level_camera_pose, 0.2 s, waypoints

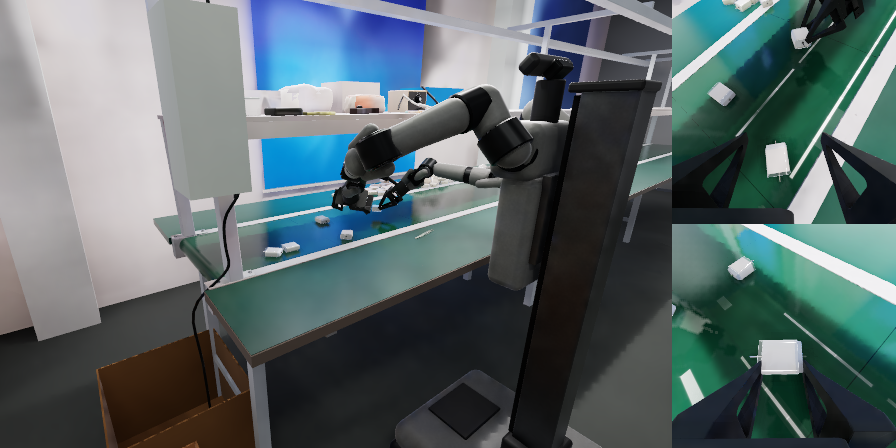R 189 400 1450, -73 68 3, 12 10 99, 47. L 64 348 1217, 15 70 70, 96 7 -28, 89. Camera 442, 0 31 95, 100 0 0
R547600612427568503512510599047 L516587554515570570596507472089

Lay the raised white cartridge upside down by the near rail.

R547593608419557487508532594002 L517584553519557580594514468090
